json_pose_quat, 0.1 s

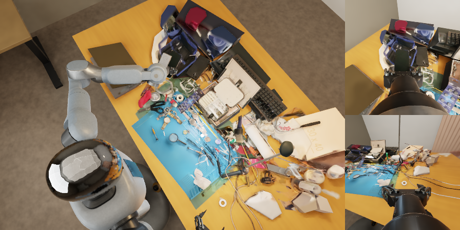R 300 -331 113, 78 22 -58, 25 -97 -3, 103. L 551 464 118, 48 41 -77, 53 -84 -11, 72. Camera 154 -192 1352, 19 30 -94, 84 -53 0
{"right": {"position": [0.300, -0.331, 0.113], "rotation": [0.070, -0.883, -0.104, -0.452], "gripper": 0.103}, "left": {"position": [0.551, 0.464, 0.118], "rotation": [0.144, -0.910, -0.243, -0.305], "gripper": 0.072}}

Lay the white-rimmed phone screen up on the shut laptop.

{"left": {"position": [0.550, 0.468, 0.119], "rotation": [0.146, -0.909, -0.243, -0.305], "gripper": 0.031}}
